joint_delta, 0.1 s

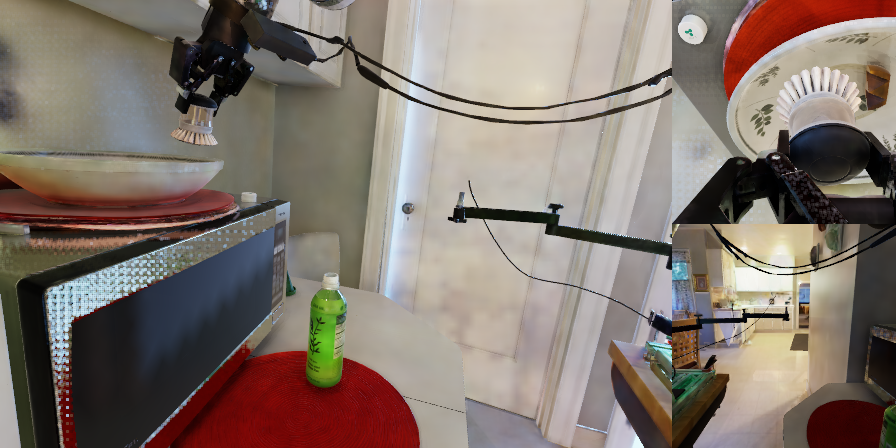R joints 13 33 -15 -73 2 139 6, 851 9 474, 53 -9 -84, 11 99 -4, 55. Camera 440 497 428, 31 -93 -21, -94 -33 7

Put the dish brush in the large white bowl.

R475609512637525491514459
